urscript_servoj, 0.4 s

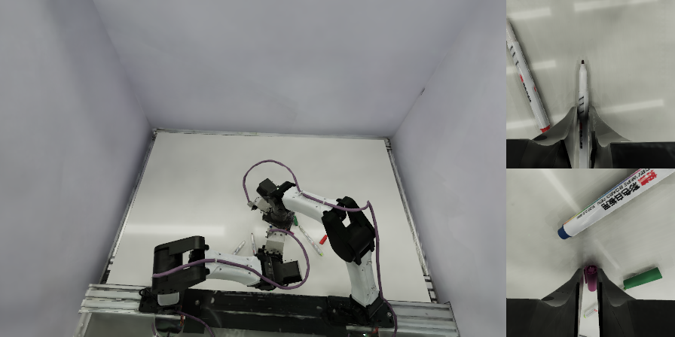R joints 45 121 84 -53 1 -18, 268 -70 13, 0 0 -100, 87 -50 0, 13. L joints -79 104 57 -28 -39 -67, 138 -13 18, 64 -7 -77, -11 -99 0, 9. Camera -118 25 978, 57 4 -82, 5 -100 -1
servoj([0.7856, 2.1102, 1.4650, -0.9167, 0.0146, -0.3214]) # right
rq_move(217) # right
servoj([-1.3818, 1.8199, 0.9969, -0.4942, -0.6822, -1.1772]) # left
rq_move(228) # left

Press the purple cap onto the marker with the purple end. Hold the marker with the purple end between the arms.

servoj([0.7652, 1.9048, 1.4605, -0.8723, 0.0016, -0.1825]) # right
rq_move(255) # right
servoj([-1.3135, 1.5691, 0.9728, -0.4353, -0.4432, -0.9708]) # left
rq_move(255) # left
